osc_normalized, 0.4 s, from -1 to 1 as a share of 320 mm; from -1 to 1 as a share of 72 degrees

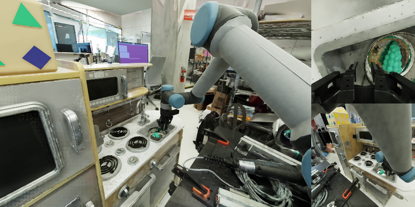R 664 -241 6, 0 0 -100, 23 97 0, 26. Camera 229 398 484, 59 -72 -36, -76 -65 4

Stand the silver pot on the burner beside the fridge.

[0.000, 0.000, -0.007, 0.003, 0.002, 0.003, 1.00]
